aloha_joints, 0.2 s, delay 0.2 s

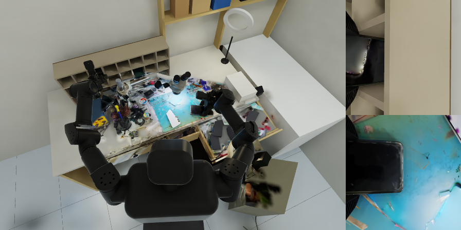R joints -62 -36 58 -63 3 23 78, 581 -231 1, 4 37 -93, 99 -11 0, 80. L joints -77 39 -40 -51 73 54 32, 744 472 208, 74 26 -62, 34 -94 0, 75. Camera -126 -7 1145, 51 -1 -86, -4 -100 -1
[-1.343, 0.674, -0.703, -0.885, 1.275, 0.936, 0.556, 0.79, -1.077, -0.620, 1.015, -1.095, 0.054, 0.395, 1.357, 0.84]

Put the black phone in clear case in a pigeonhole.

[-1.343, 0.674, -0.703, -0.885, 1.275, 0.936, 0.556, 0.64, -1.069, -0.618, 1.021, -1.100, 0.057, 0.402, 1.351, 1.00]
